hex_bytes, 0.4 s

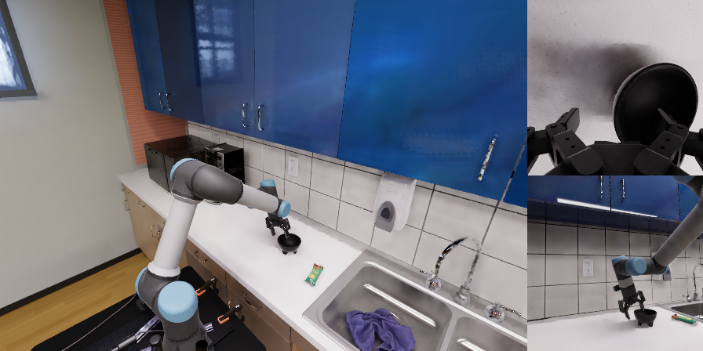R 87 808 1122, 24 95 -20, 72 -31 -62, 84. Camera 872, 0 38 92, 100 0 0

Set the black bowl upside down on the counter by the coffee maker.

7FE7FE7FF800800800026
